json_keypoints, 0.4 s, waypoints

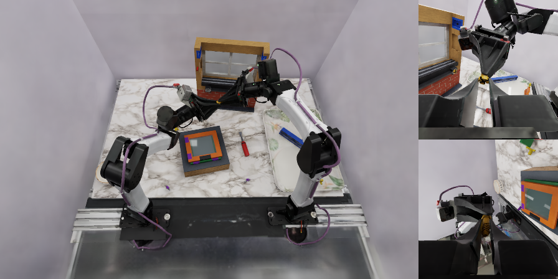R 382 -19 290, 18 91 -38, -13 -36 -92, 11. L 371 9 284, 40 -87 30, -91 -33 26, 18. Camera -167 47 949, 50 -1 -87, -2 -100 0
{"right": {"points": [360.4, -127.7, 335.3, 384.1, -13.0, 304.7, 379.9, -24.2, 275.7]}, "left": {"points": [323.9, 113.0, 248.4, 353.9, 2.6, 289.2, 388.6, 15.0, 279.3]}}

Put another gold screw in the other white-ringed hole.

{"right": {"points": [356.1, -150.0, 343.7, 380.7, -31.6, 322.4, 373.5, -50.0, 274.5]}, "left": {"points": [323.5, 113.0, 247.8, 362.2, 5.5, 285.8, 380.4, 12.0, 280.5]}}
